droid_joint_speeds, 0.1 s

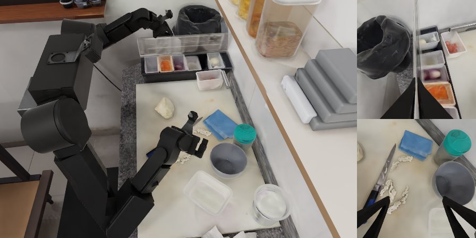R joints -18 22 21 -120 -35 17 88, 380 -108 157, 46 39 -79, 76 -63 13, 100. L joints -13 -52 34 114 47 -8 -68, 358 498 244, 75 14 -65, -4 -97 -25, 4. Camera 266 -625 922, 7 64 -77, 99 -12 0

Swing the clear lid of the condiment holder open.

[-0.75, 0.47, 1.08, 0.16, -0.65, -0.31, -0.03, 0.01, 0.04, -0.11, 0.25, -0.57, 0.78, -0.20, -0.04, 1.00]
